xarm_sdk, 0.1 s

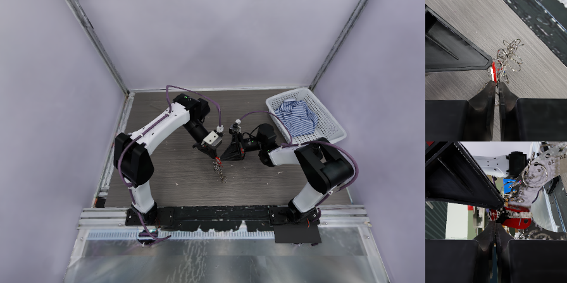R 198 -10 182, -16 99 -1, -4 -1 -100, 2. L 201 25 189, -55 -60 -58, -74 67 0, 6. Camera -113 15 856, 49 2 -87, 0 -100 -3
right.set_servo_cartesian([198.4, -9.7, 182.2, -90.4, 2.4, 9.4])
right.set_gripper_position(22)
left.set_servo_cartesian([201.0, 25.0, 189.0, 179.8, -54.5, -131.7])
left.set_gripper_position(55)

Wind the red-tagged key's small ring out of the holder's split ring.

right.set_servo_cartesian([193.9, -12.5, 184.2, -90.2, 0.8, 12.4])
right.set_gripper_position(0)
left.set_servo_cartesian([198.0, 20.5, 187.1, 179.4, -54.8, -133.1])
left.set_gripper_position(0)
